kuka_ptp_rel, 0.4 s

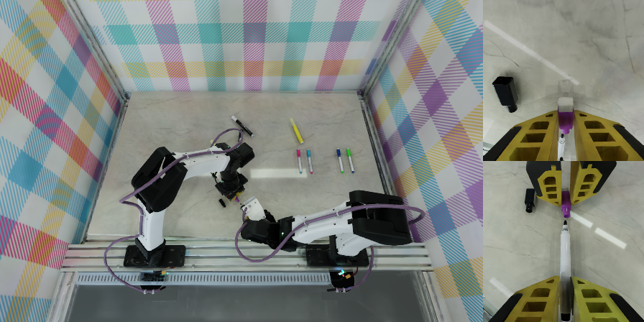R joints 84 84 29 -3 33 40, 124 -20 43, 59 38 -72, 56 -83 2, 8. L joints -46 112 73 -52 10 -85, 214 38 25, -16 -10 -98, 62 -78 -2, 11. Camera -169 1 952, 50 1 -87, 0 -100 -1

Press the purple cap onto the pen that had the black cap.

R: GRIP(0.0)
L: PTP_REL {A1 -0.04, A2 -0.14, A3 0.09, A4 -0.15, A5 0.00, A6 -0.06}
L: GRIP(0.0)
